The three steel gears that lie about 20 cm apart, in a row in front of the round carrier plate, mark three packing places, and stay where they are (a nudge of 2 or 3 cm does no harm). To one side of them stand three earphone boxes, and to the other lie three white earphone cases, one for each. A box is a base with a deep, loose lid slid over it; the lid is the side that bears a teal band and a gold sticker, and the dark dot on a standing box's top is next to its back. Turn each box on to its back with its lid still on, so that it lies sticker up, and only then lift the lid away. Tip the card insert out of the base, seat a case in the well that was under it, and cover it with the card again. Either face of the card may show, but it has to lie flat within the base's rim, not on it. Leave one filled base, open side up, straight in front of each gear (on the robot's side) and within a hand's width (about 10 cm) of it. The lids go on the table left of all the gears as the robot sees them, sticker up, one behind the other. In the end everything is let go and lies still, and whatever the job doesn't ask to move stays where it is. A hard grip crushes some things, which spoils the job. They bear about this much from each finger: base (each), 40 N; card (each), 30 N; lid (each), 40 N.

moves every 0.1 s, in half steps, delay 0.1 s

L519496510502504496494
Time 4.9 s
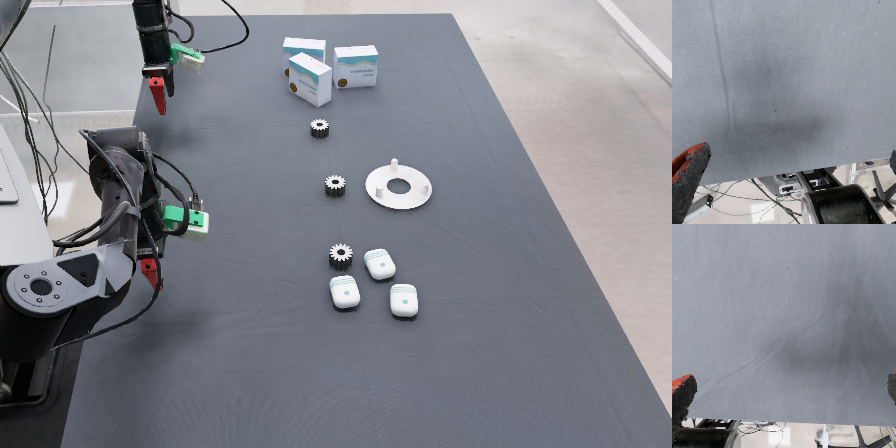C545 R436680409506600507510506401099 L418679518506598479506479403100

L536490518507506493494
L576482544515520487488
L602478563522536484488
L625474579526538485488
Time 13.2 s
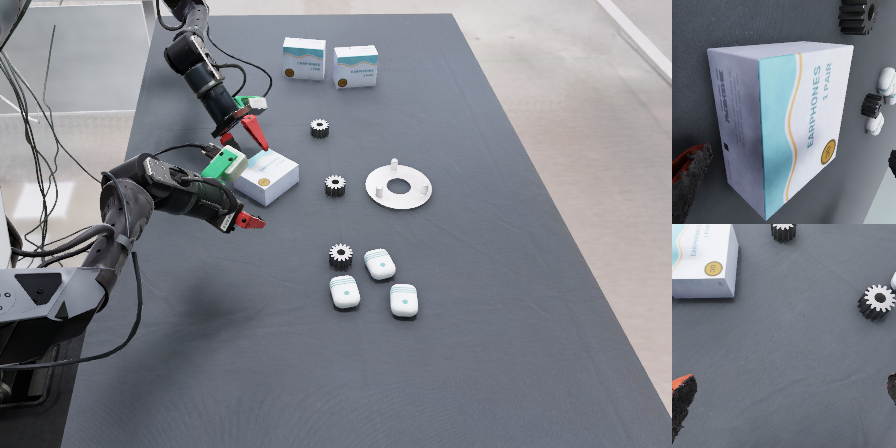C545 R467669427545571555577500437099 L466689488557567452552426458099

L482462520
L491476511
L499488508
L501496506
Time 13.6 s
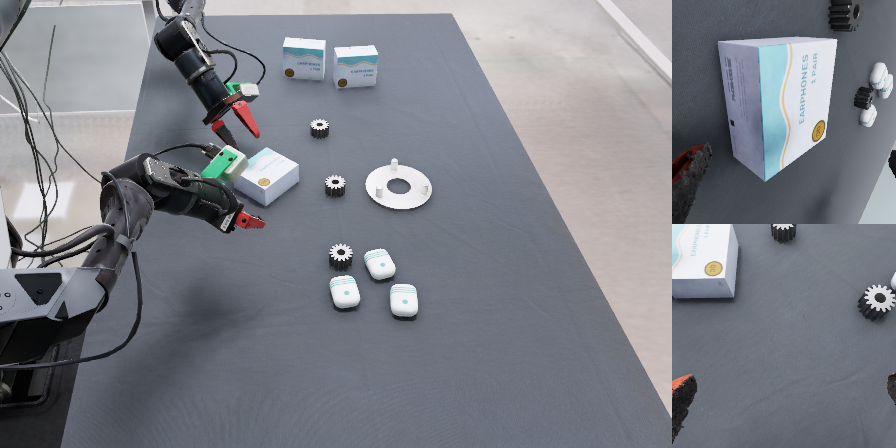C545 R467669427545571555577500437099 L463684491557567452552426457099

L500496504
L500498504
L500498504
L502498504
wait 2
L500480502500500496500
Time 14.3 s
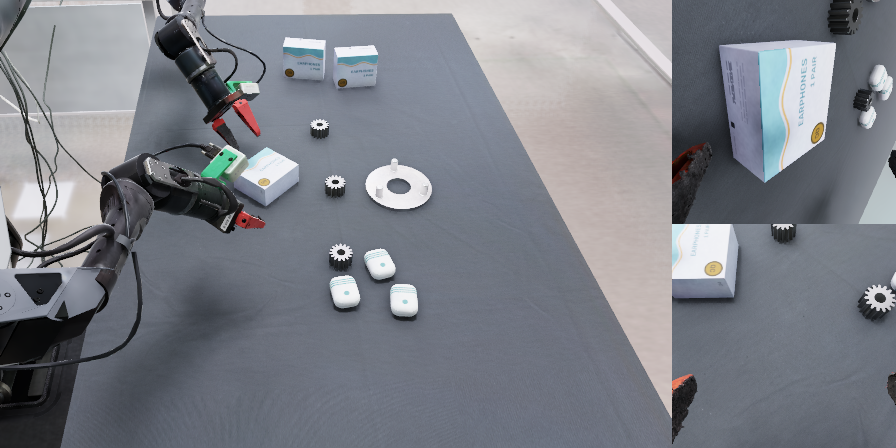C545 R467669427545571555577500437099 L463683491557567453552426458099

L502458504499500494500
L514452497506504501500
L529458491515508510500
L549478473535516532500
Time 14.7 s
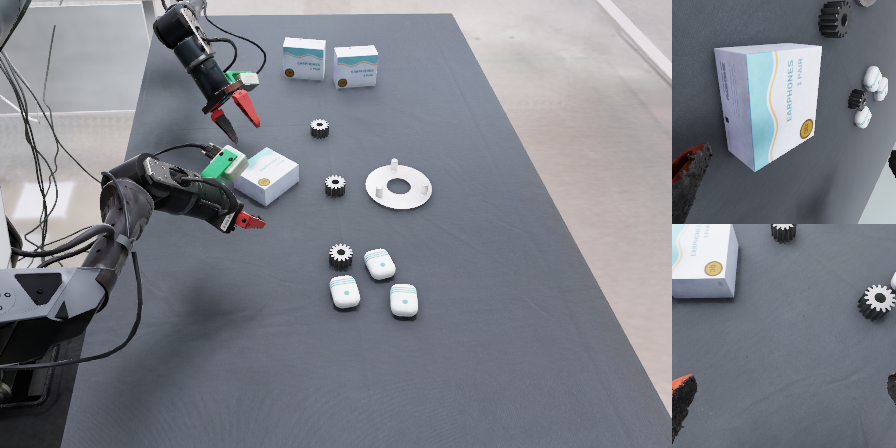C545 R467669427545571555577500437099 L464678492555570455554429455099

L560500462549520553500
L561504458545510569500
L544512460538496580500
L523520470526492563500
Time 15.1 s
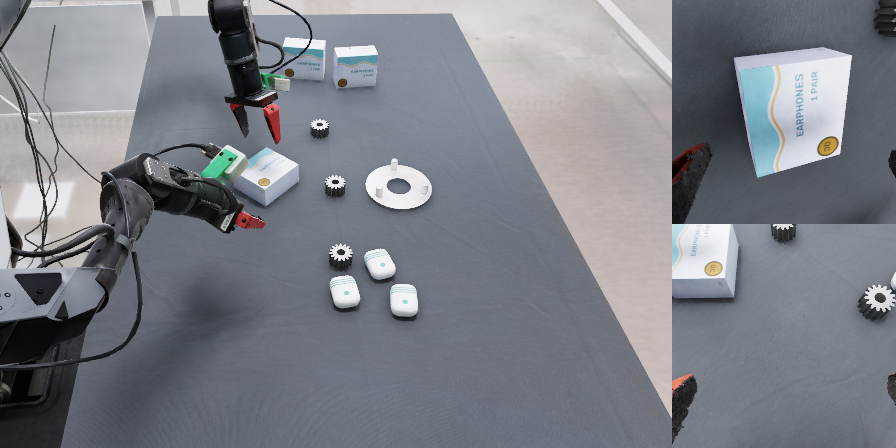C545 R467669427545571555577500437099 L472681490507598481574482435099

L507524475514494542500
L493526485504498521500
L497526494501498506500
L494518495
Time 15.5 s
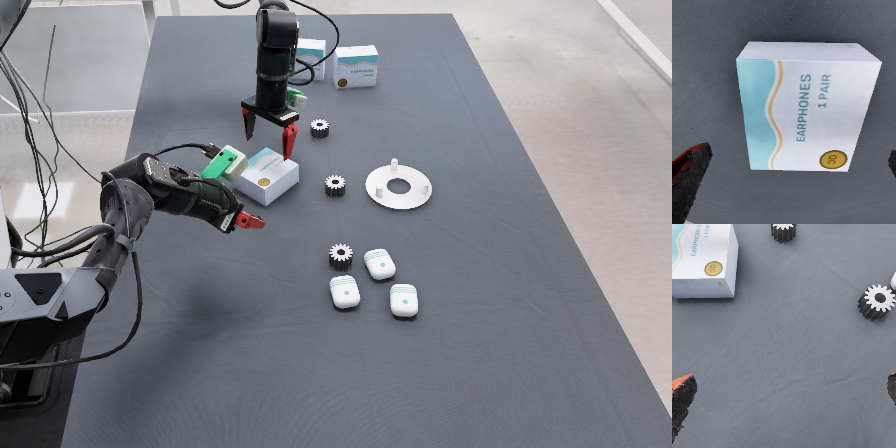C545 R467669427545571555577500437099 L473684487490599487578499437099

L498510498
L502506498
L502506498
L500504498
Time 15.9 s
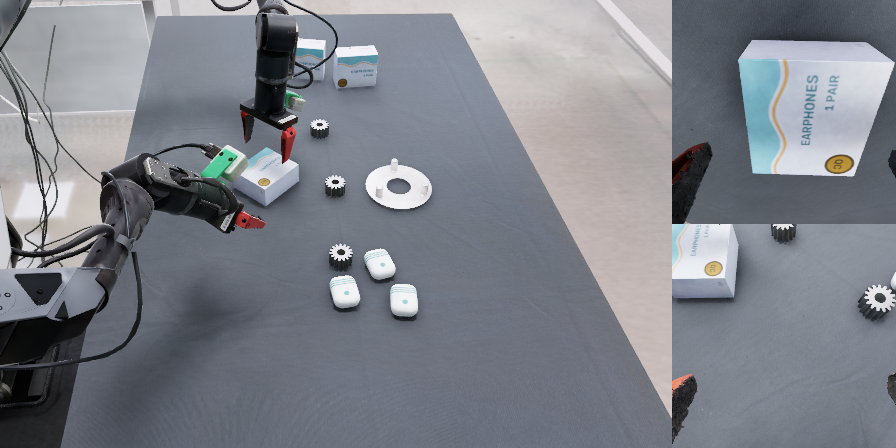C545 R467669427545571555577500437099 L473685487489599487578500438099

L500504496
L498504496
hold
hold
hold
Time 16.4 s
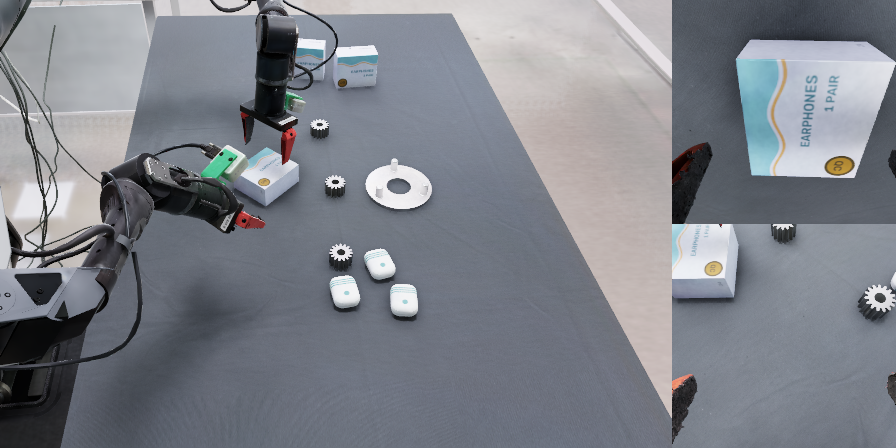C545 R467669427545571555577500437099 L472685486489599487578500437099

hold
L505506494
L507514487498500502500
L503524488
L497532492
L495536493
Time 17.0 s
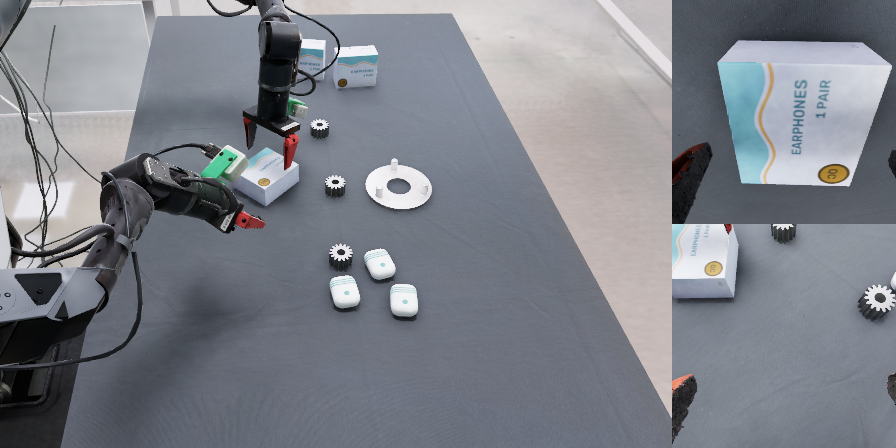C545 R467669427545571555577500437099 L474689485489598486578500437099

L495536493
L495536493
L495536493
L496526496
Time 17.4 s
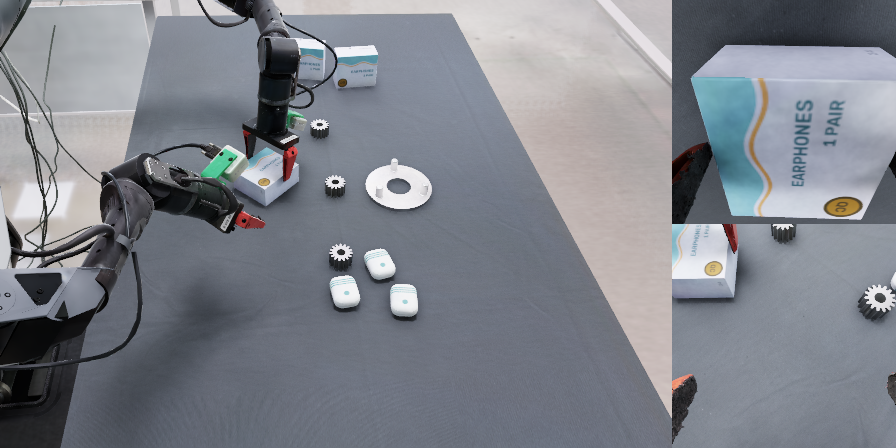C545 R467669427545571555577500437099 L473696484489598486578500437099

L500516498
L502506498500500498494
L502504500500500498494
L498502498500500500488
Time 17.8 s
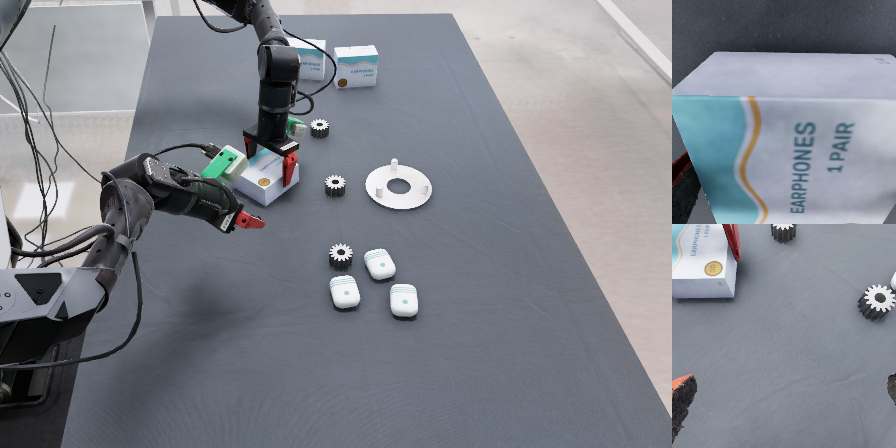C545 R467669427545571555577500437099 L473699484489599486578500437094

L498500498500498500488
L498498498500500500489
L498500500500500500491
L500500500500500500494
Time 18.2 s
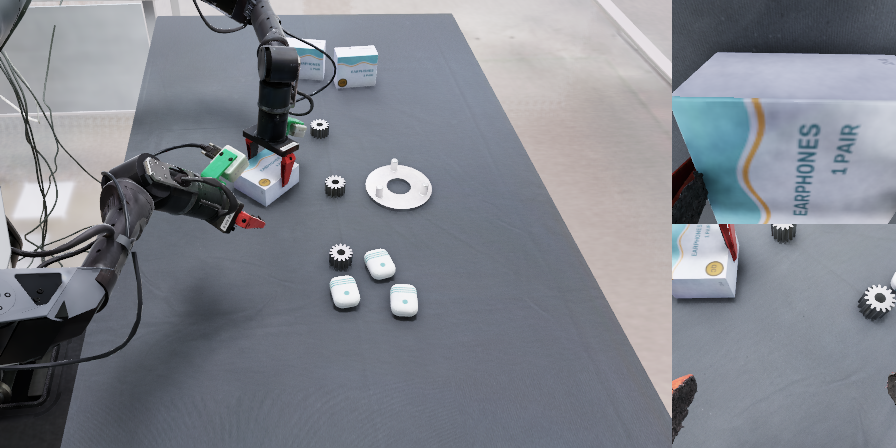C545 R467669427545571555577500437099 L473699484489599486578500437089

L504482500500500500494
L506464501500500498504
R494506519502498500500 L506438501
R488514539506496501500 L508420503
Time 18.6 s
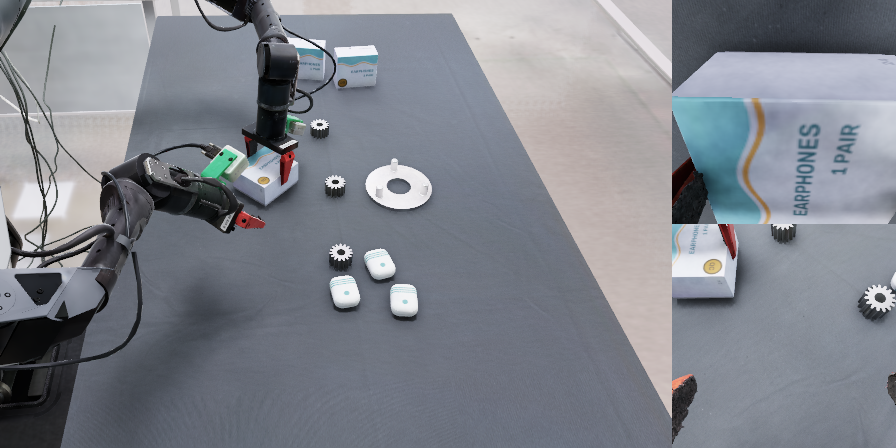C545 R467669427545571555577500437099 L473695483489598486578500437089

R483526587513492495500 L507422511
R482536623517488492500 L504432517500498498500
R476542652521488490500 L497456554500510498500
R475542664523492488500 L491476590500522498500
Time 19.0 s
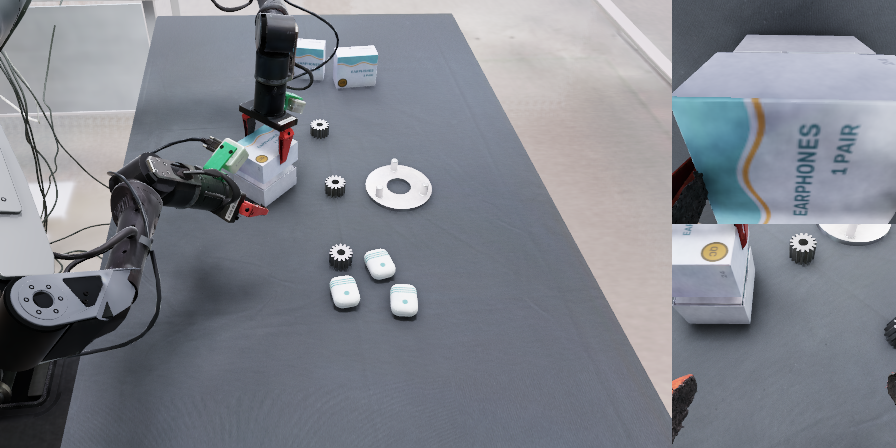C545 R467673441548564560579499439099 L472683484490598485576498436089

R477540665525496488500 L485492631502532496500
R477538663527500489500 L482496653502538496500
R485534623521502492500 L480496661502538496500
R489532589515500495500 L478498661502536496500
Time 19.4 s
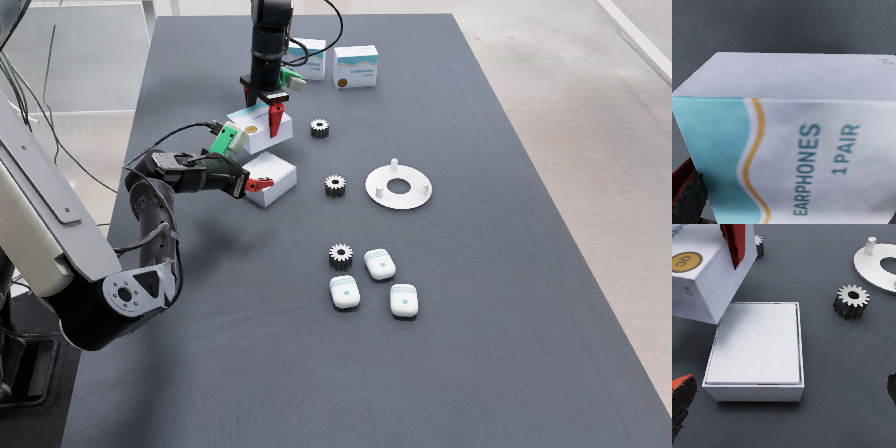C545 R467680467555549568578499438099 L469681506489599488556497417089

R499524550508500497500 L476502658502532498500
R503520528 L474508656502528500500
R499510514 L472514656504526502500
R499502506 L468518654503524506500
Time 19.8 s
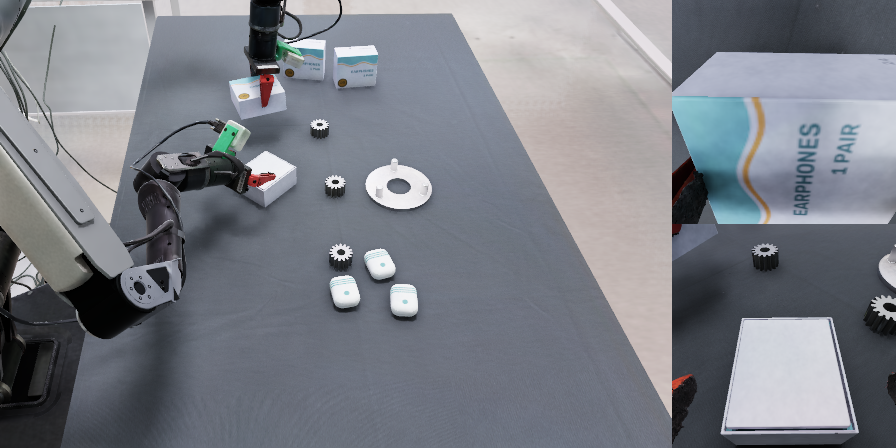C545 R468685476556545570578500437099 L465682535489599492531496405089

R497498506 L467524647503522508500
R498498504 L471526644503520508500
R498498504 L475542604503514506500
R498498504 L483556565502508504500
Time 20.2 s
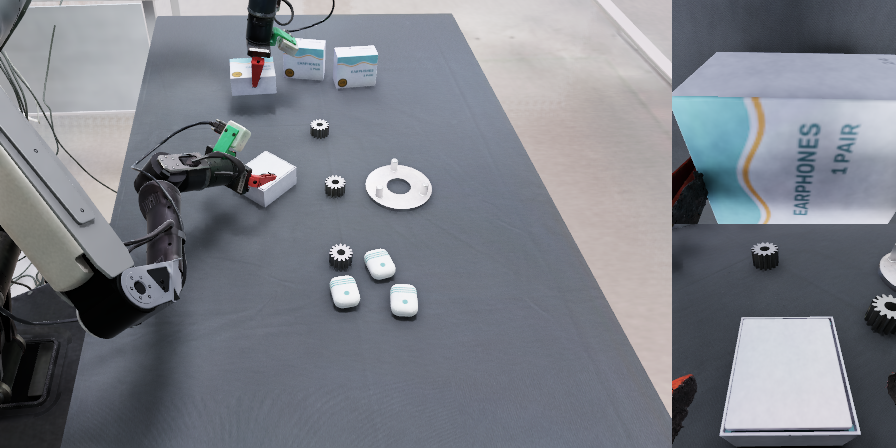C545 R468686476556545570578500437099 L459687561484599497513499401089

R498498504 L491558527
L497552510
L502534500
L502520500500502498500
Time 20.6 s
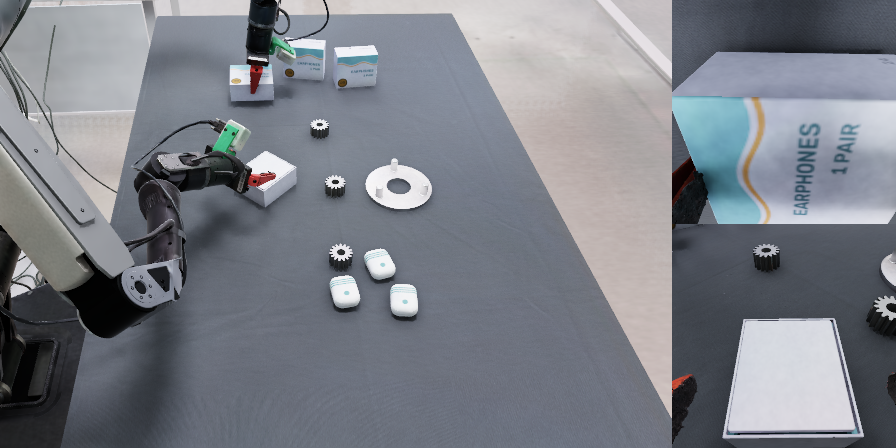C545 R468685476556544570578500437099 L458697567482598498510500401089

L504508500500502498514
L500502502500500500512
L500500500500500500508
hold
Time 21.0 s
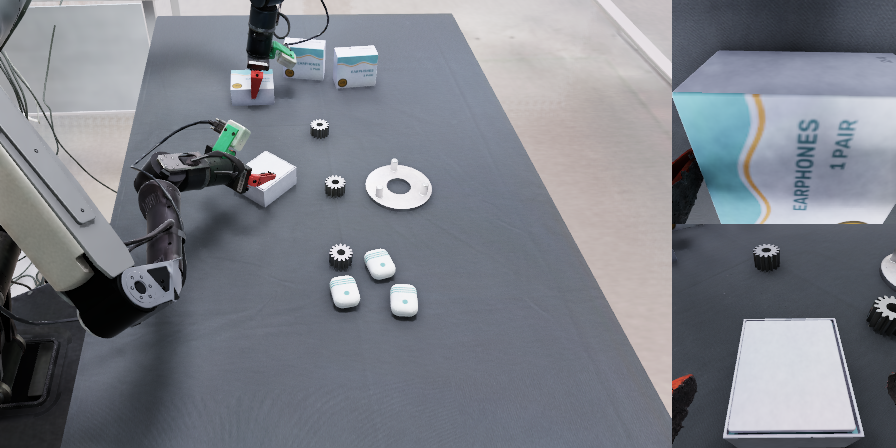C545 R468685476556544570578500437099 L458698567483598498510500400098

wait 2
R502508504507500495500 L504482502
R503518506513500489500 L506464505
R505524507515500487500 L510430505500500496500
R507520509518500484500 L511404507501500494500
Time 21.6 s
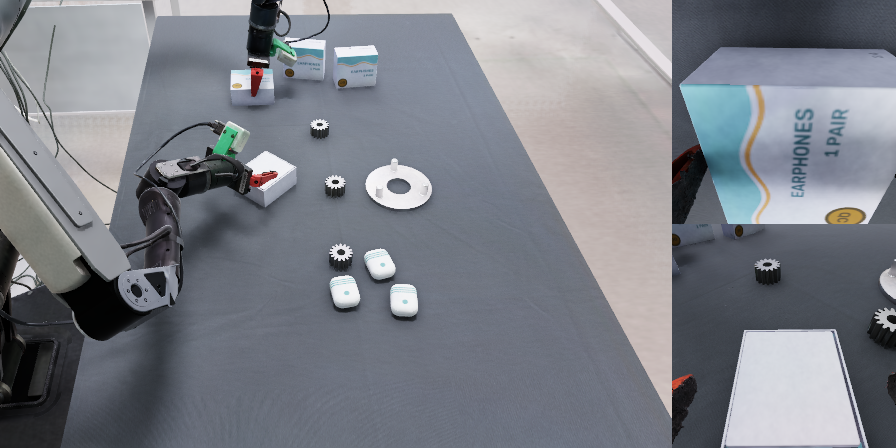C545 R469686478559534573578500437099 L459693567483598498509500400099

R511520515511500489500 L535388514500504480500
R510528517504500496500 L556382520499510468500
R512528521 L578384526498512462494
R512530519 L593388530498512462494
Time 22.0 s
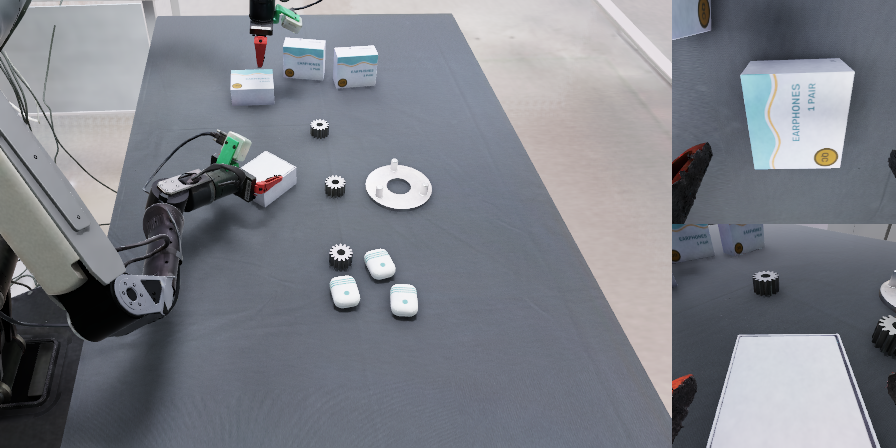C545 R471690480561526575578500437099 L466675569496600498504498400098

R510532517 L613420532499502468488
R510532517 L631448533501494474488
R509524513 L640482530502490482488
R505516509 L642502524501488488491
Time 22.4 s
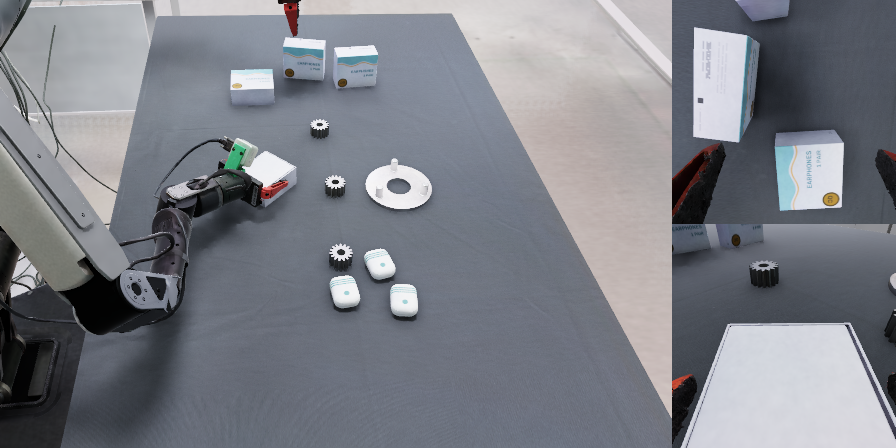C545 R473695483561526575578500437099 L487663576515599498503497400083

R502508504500500500494 L638526524503482492495
R502506502498500500494 L630544523504476496500
R502504500498500500488 L593554513504482500500
R502502500500500500488 L562552504502490502500
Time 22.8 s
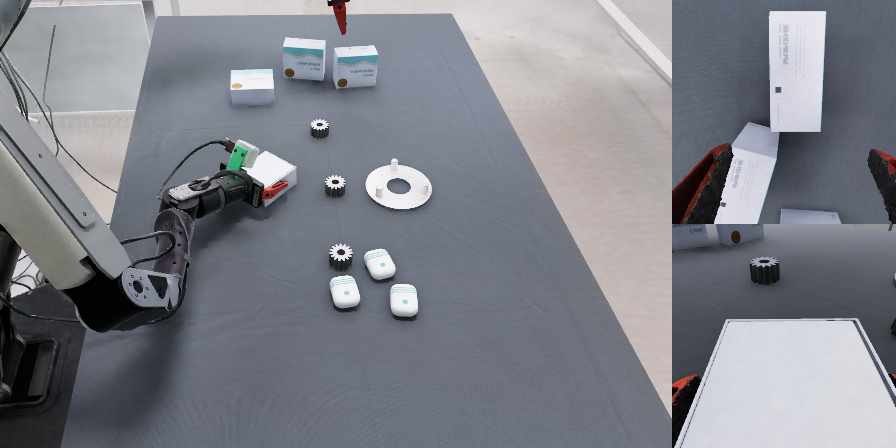C545 R474696484560526575578500437092 L513667584521598503517499401076

R502502498500500500488 L532536501
R502502498500500500489 L514526501500496500500
R502502498500500500491 L504512500
R502502498500500500494 L500506502
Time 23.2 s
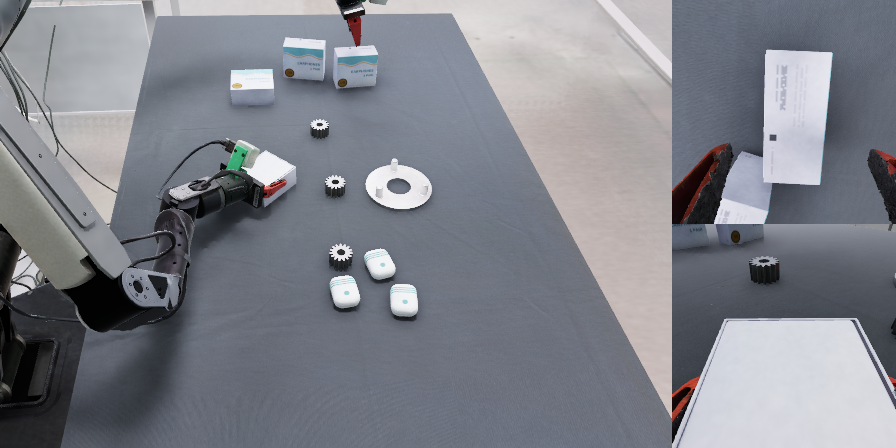C545 R474697484560526575578500437083 L519674584520598504520500402076

R502502498500500500494
R502502498498500500504
R502502498
R502486498500500498500 L500508504500502500500
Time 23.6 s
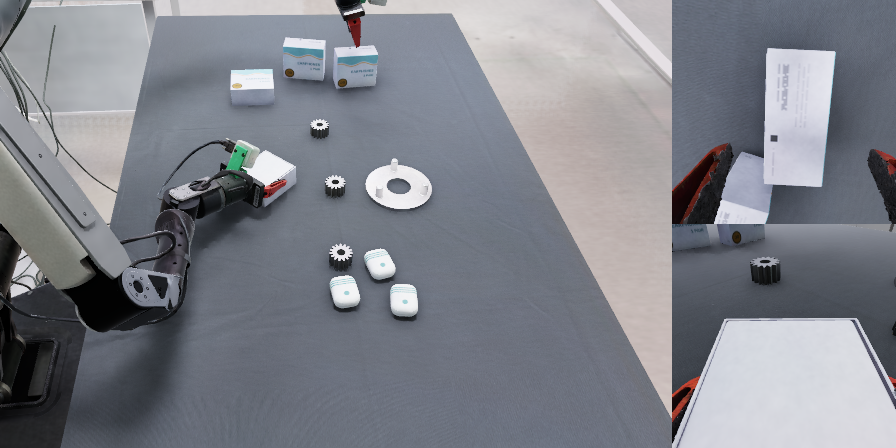C545 R474697484560526576578500438083 L519674584520598504520500402076

R502468498500500496500 L498514504500504500500
R496458481505506513500 L498530500
R491450467509510529500 L500540498
R482446436515518554500 L505546494
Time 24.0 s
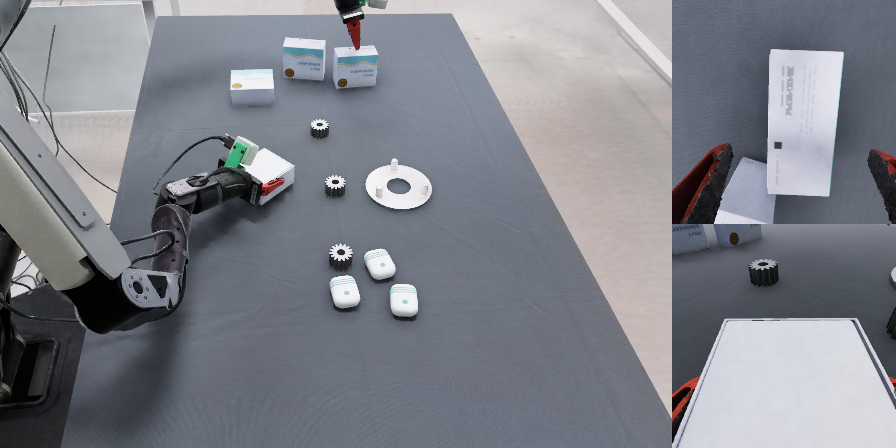C545 R472693482560530574576507435083 L519677585521598504519500402076

R477444411517526574500 L507546491
R471450391510534583500 L509544491
R472458381501540585500 L509542493
R466468378492546584500 L507530495498502500494
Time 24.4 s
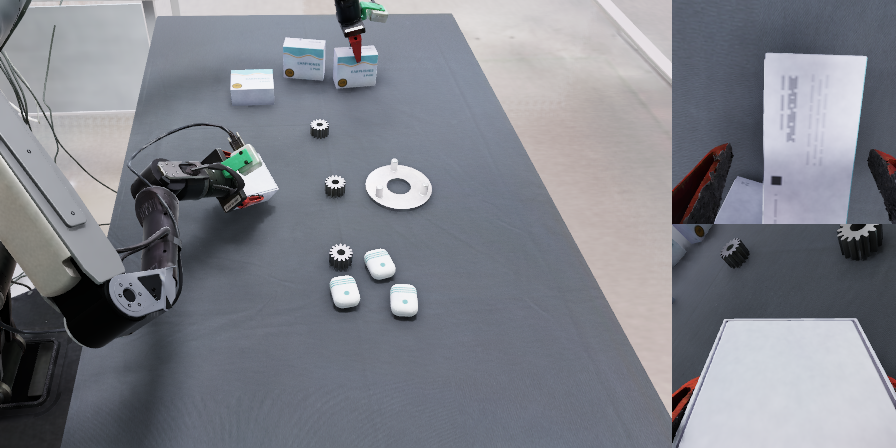C545 R464687463548560563536552423083 L521687586521598505519501402076

R464474376484548581500 L505518494498502500494
R462486380474554578500 L502508496500500500488
R464494382464558573500 L502504496500500500488
R463504394463554569500 L500502496500502500488
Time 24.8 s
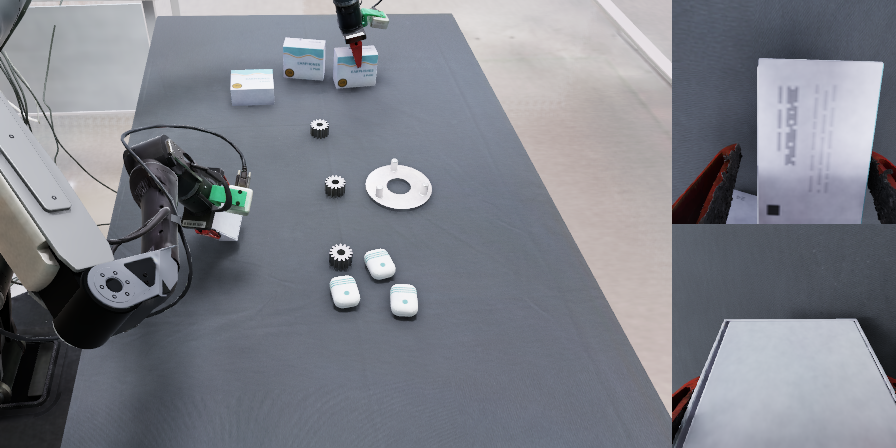C545 R454687441524589539478544413083 L521689586521598504518500402064

R463508406465552567500 L500502496498500500488
R477512429478540560500 L500500498498500500488
R485510450495528554500 L500500498500502500488
R488506477513514548500 L500500498500500500488
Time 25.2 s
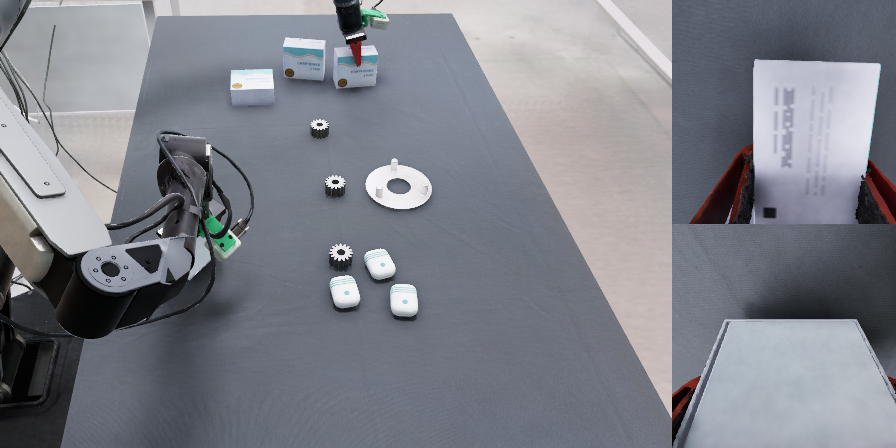C545 R445690426487597518439507421083 L521689585521598504518500402047

R491506487524506545500 L500500500500500500491
R494502497526504537500 L500500502500500500494
R492500501523502530500 L500500500500500500494
R492498503512500517500 L500500500500500500504
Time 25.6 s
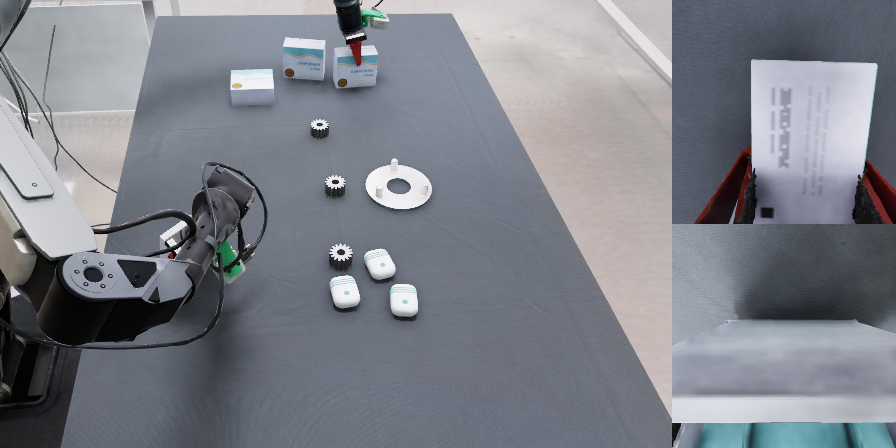C545 R443690424461586533436501423083 L521689585521598504518500402046

R496500502503502506500
R496498502
R496498502
R496498502
R496498502
hold
R496484504 L500482502
R496468504502498498500 L502462504
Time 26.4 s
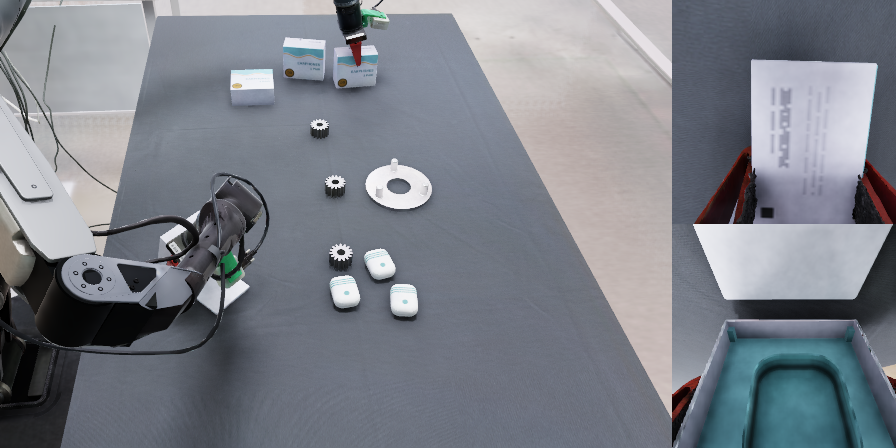C545 R442690424456582537435500424083 L521689585521598504518500402046

R506468505504488478500 L495444493500504498500
R522474504504478458500 L495426485500504496500
R542482504507468430500 L475442449505510492500
R556486506509460412500 L458466417509512491500
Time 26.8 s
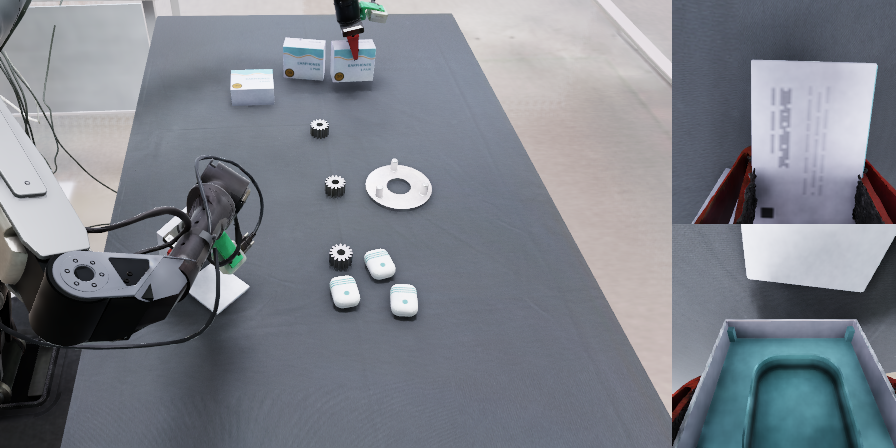C545 R445686425470589535446514417083 L519682581521598504515500401046

R570496507508460400500 L441488383507514487500
R578508508506464398500 L439496373506510482500
R579520510502470398500 L433498367498504478500
R585528513498474397500 L431500370494498475500
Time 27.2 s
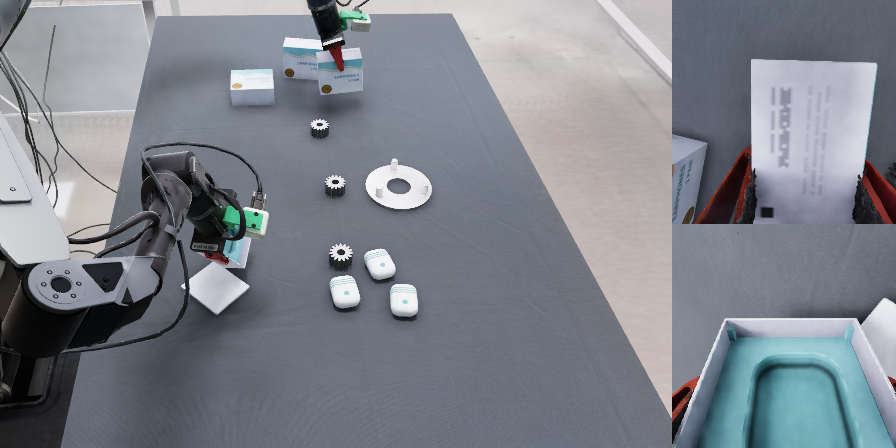C545 R467685427536585539498542409083 L508679554534594506512503401046

R587536515487474394500 L433500373485492474500
R593546513477476389500 L433502369479488474500
R576546520473480405500 L431506368468484475500
R558544522472482419500 L427512364462480478500
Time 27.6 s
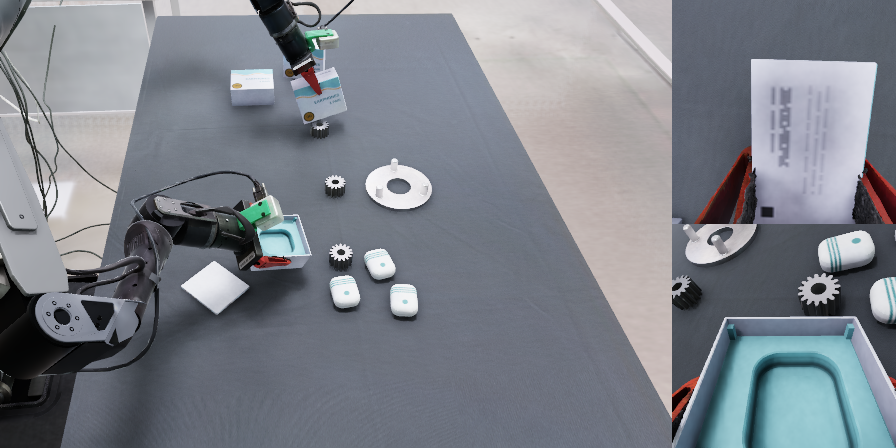C545 R486687428577550539534520408083 L497679533548587500521489403046

R526542521485488454500 L424516360453476483500
R504542517496494481500 L424516356449474487500
R499524512501496494500 L424514356442470492500
R499516506 L424512356436464496500
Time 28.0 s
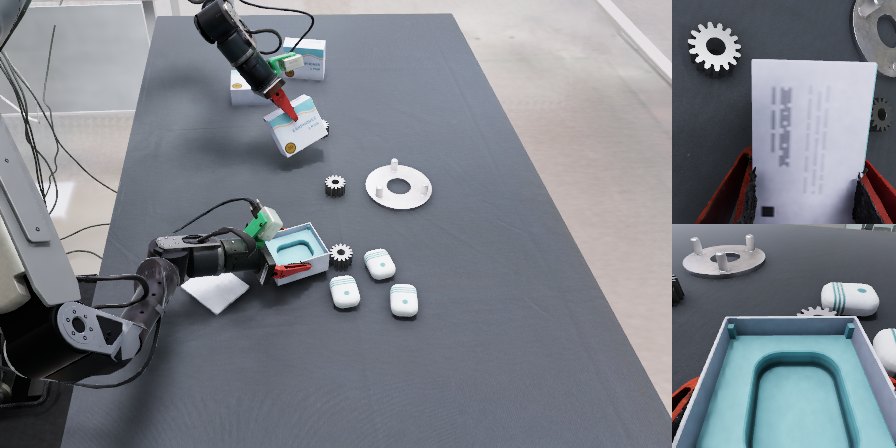C545 R491695429586530541543500410083 L484682508561578485538455419046

R501504506500500498518 L437512371440466496500
R502500504500500498518 L449516384446470497500
R502498504500500498512 L477524425466482499500
L498530456484494498500
